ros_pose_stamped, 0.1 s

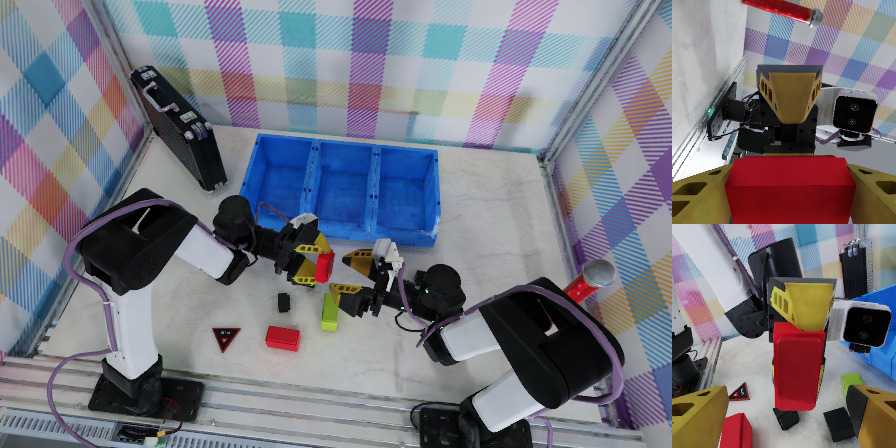R 221 -35 161, 26 97 0, 93 -25 -26, 71. L 245 3 156, -26 -97 1, 27 -6 96, 63. Camera -128 -44 833, 57 4 -82, 10 -99 2
right_pose: {position: {x: 0.2214, y: -0.0347, z: 0.1615}, orientation: {x: -0.612, y: -0.356, z: -0.499, w: 0.499}}
right_gripper: {position: 0.0709}
left_pose: {position: {x: 0.2451, y: 0.0030, z: 0.1562}, orientation: {x: 0.704, y: 0.009, z: -0.190, w: 0.684}}
left_gripper: {position: 0.0630}

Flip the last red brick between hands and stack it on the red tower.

right_pose: {position: {x: 0.2323, y: -0.0200, z: 0.1589}, orientation: {x: -0.615, y: -0.349, z: -0.499, w: 0.501}}
right_gripper: {position: 0.0713}
left_gripper: {position: 0.0556}
